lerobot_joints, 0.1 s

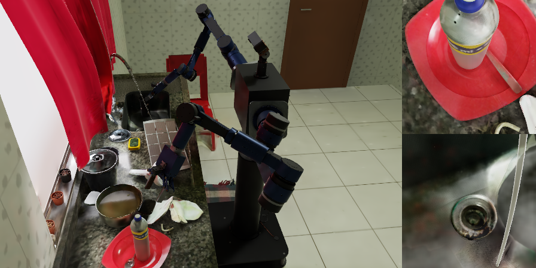R joints -29 2 -130 -154 -60 -69, 514 -542 291, 65 -32 -70, -42 -91 2, 73. L joints -26 -10 -116 99 -90 118, 472 546 482, 49 29 -82, 50 -87 -1, 74. Torso joints 178. Base. Camera 404 1464 1360, -9 -82 -56, -99 11 0
{"right_j1.pos": -28.8, "right_j2.pos": 1.6, "right_j3.pos": -130.3, "right_j4.pos": -154.5, "right_j5.pos": -60.2, "right_j6.pos": -68.9, "right_grip.pos": 97, "left_j1.pos": -25.9, "left_j2.pos": -10.4, "left_j3.pos": -116.1, "left_j4.pos": 99.0, "left_j5.pos": -89.9, "left_j6.pos": 117.6, "left_grip.pos": 98, "t1.pos": 178.0, "forward.pos": 0.0, "left.pos": 0.0, "turn_left.pos": 0.0}

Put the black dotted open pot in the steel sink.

{"right_j1.pos": -25.4, "right_j2.pos": 4.8, "right_j3.pos": -132.0, "right_j4.pos": -153.1, "right_j5.pos": -60.8, "right_j6.pos": -73.3, "right_grip.pos": 100, "left_j1.pos": -25.9, "left_j2.pos": -10.4, "left_j3.pos": -116.1, "left_j4.pos": 99.0, "left_j5.pos": -89.9, "left_j6.pos": 117.6, "left_grip.pos": 99, "t1.pos": 178.0, "forward.pos": -0.2, "left.pos": 0.1, "turn_left.pos": 0.0}
